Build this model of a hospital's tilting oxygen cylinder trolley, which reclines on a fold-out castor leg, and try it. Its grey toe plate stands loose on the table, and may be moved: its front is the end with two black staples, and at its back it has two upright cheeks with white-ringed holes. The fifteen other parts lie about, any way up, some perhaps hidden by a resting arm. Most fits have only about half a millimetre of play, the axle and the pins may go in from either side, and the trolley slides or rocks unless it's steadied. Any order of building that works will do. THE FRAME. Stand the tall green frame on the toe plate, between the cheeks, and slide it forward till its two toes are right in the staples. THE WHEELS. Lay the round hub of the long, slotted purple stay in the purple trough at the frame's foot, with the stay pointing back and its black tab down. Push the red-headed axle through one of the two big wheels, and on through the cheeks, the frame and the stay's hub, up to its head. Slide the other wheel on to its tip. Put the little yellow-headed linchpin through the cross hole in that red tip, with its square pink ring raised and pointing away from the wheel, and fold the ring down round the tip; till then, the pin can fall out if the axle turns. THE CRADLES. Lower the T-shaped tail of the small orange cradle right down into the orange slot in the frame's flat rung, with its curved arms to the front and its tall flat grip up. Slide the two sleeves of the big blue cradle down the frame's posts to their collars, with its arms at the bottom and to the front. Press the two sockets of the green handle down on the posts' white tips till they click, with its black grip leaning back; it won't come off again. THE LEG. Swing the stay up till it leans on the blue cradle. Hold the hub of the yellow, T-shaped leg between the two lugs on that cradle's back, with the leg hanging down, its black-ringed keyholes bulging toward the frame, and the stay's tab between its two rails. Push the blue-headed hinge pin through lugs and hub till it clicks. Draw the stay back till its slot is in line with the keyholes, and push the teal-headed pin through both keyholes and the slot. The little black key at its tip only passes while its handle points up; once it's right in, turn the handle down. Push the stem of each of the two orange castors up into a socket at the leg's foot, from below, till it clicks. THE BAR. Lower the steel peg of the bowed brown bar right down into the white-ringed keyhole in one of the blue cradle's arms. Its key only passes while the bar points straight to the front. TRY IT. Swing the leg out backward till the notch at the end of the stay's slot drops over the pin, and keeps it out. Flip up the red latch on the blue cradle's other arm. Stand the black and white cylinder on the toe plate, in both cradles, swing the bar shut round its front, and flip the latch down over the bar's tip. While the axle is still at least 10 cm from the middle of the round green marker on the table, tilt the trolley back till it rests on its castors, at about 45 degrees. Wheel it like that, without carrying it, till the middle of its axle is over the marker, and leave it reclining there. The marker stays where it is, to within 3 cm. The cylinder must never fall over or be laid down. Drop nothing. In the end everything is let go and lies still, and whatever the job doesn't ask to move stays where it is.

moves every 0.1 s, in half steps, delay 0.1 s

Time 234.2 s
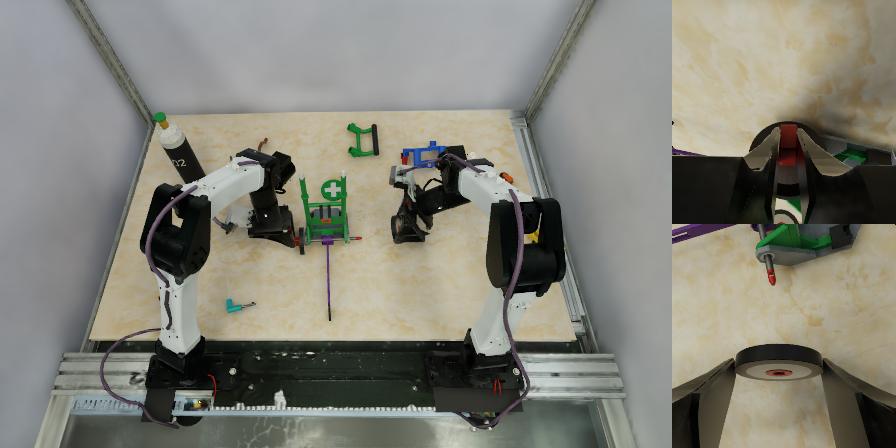C561 R522717371415553498510519598069 L460729367502597476494524597014

R431528503530478552490
R437528504527482545490
R440520504524484538490
R451516504521488534490
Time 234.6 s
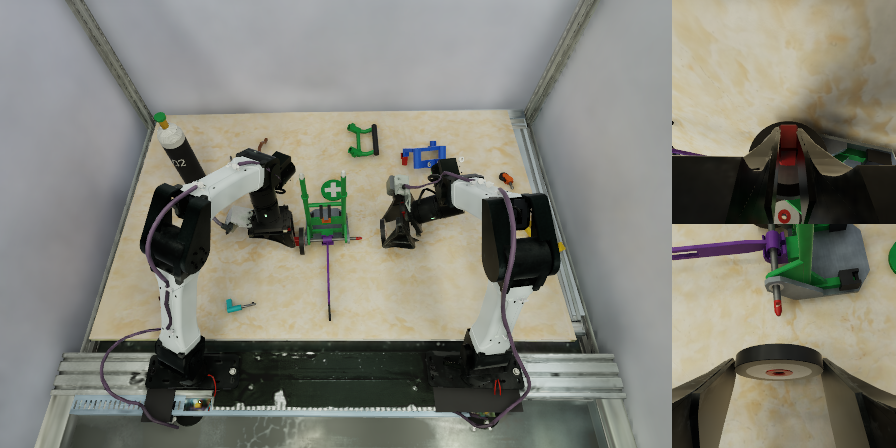C561 R516722371408540496501512599069 L460729367502597476494524597014

R457512501515490529490
R464512498510492524490
R468512495507494521490
R473512493505494519490
